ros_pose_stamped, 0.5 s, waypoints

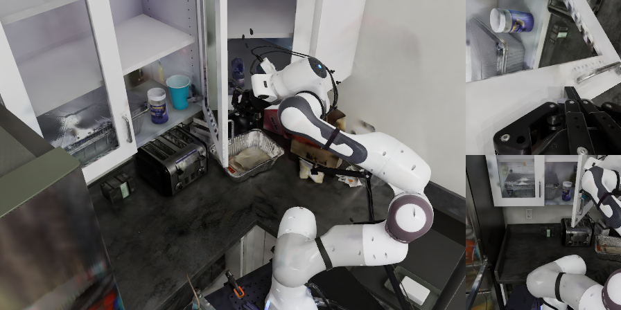R 419 -46 684, 63 42 -66, -54 -37 -75, 0. Camera -559 563 1519, 63 -40 -66, -53 -85 0
pose: {position: {x: 0.4193, y: -0.0464, z: 0.6840}, orientation: {x: -0.805, y: 0.425, z: -0.198, w: 0.364}}
gripper: {position: 0.0002}

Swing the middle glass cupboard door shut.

pose: {position: {x: 0.4628, y: 0.0354, z: 0.6773}, orientation: {x: -0.780, y: 0.475, z: -0.210, w: 0.349}}
gripper: {position: 0.0000}
